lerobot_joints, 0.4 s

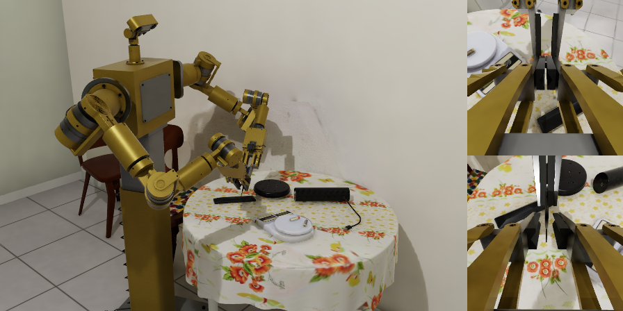R joints -45 66 50 -92 70 76 -32, 383 11 117, 0 70 -71, 100 -1 -1, 19. L joints 34 65 -34 -101 -71 69 12, 384 45 133, 0 -71 -71, -100 -1 0, 2. Camera 929 -1620 875, -32 88 -34, 94 34 0
{"right_j1.pos": -45.2, "right_j2.pos": 66.3, "right_j3.pos": 50.3, "right_j4.pos": -91.6, "right_j5.pos": 69.8, "right_j6.pos": 75.8, "right_j7.pos": -32.4, "right_grip.pos": 21, "left_j1.pos": 34.1, "left_j2.pos": 65.4, "left_j3.pos": -34.1, "left_j4.pos": -101.3, "left_j5.pos": -70.5, "left_j6.pos": 68.7, "left_j7.pos": 12.0, "left_grip.pos": 2}

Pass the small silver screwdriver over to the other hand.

{"right_j1.pos": -45.2, "right_j2.pos": 66.3, "right_j3.pos": 50.3, "right_j4.pos": -91.6, "right_j5.pos": 69.8, "right_j6.pos": 75.8, "right_j7.pos": -32.4, "right_grip.pos": 44, "left_j1.pos": 34.1, "left_j2.pos": 65.4, "left_j3.pos": -34.1, "left_j4.pos": -101.3, "left_j5.pos": -70.5, "left_j6.pos": 68.7, "left_j7.pos": 12.0, "left_grip.pos": 0}
